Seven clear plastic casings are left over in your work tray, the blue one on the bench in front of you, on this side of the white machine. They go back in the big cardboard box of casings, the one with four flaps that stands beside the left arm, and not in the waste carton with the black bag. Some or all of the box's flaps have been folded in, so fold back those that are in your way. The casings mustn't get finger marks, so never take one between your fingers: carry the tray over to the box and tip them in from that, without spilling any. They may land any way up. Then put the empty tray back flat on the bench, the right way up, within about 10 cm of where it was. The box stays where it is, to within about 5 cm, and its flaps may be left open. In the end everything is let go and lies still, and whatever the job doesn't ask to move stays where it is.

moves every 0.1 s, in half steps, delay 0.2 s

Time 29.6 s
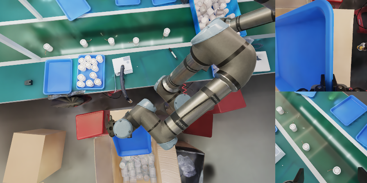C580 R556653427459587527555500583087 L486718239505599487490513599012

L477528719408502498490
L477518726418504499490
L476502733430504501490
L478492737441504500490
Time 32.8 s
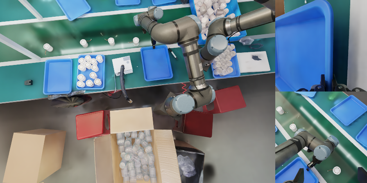C580 R556653427459587527555500583087 L535795403510564424492577564012

L503520501
L503510501
L503506501
hold
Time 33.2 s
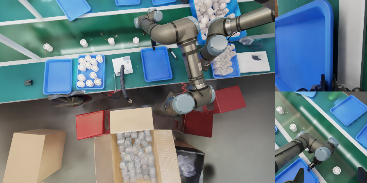C580 R556653427459587527555500583087 L536799403510564424492577564012

hold
hold
L500500500500498500514
L498498501
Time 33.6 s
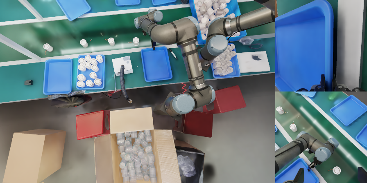C580 R556653427459587527555500583087 L536800403510564424492577564012

L498494505500498500512
L497488511500500500512
L494478523500500500510
L493472533500500500505
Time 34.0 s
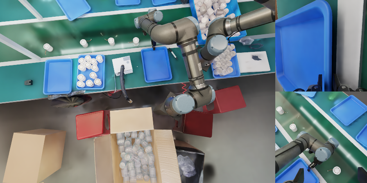C580 R556653427459587527555500583087 L536799403511564424492577564026

L491448555500500500517
L492428573500500500517
L491392575500500500524
L492364573500500500524
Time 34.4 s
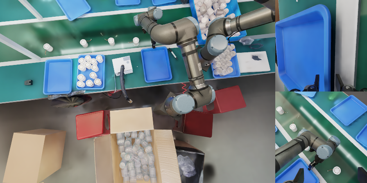C580 R556653427459587527555500583087 L535795408511564424492577564031

L493364558498500501520
L495370546498500501519
L497404531500500500508
L497434520500500500506
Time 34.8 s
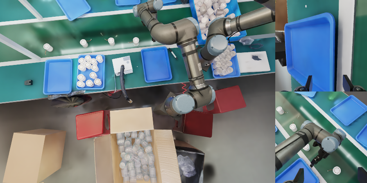C580 R556653427459587527555500583087 L534781417511564424491577563055

L499462512
L498478505
L499488503
L499492503
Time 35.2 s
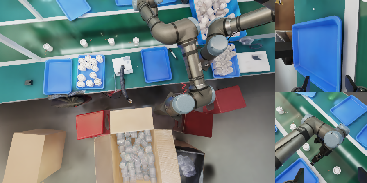C580 R556653427459587527555500583087 L534773419511564424491577563061

L499494503
L498496501
hold
hold
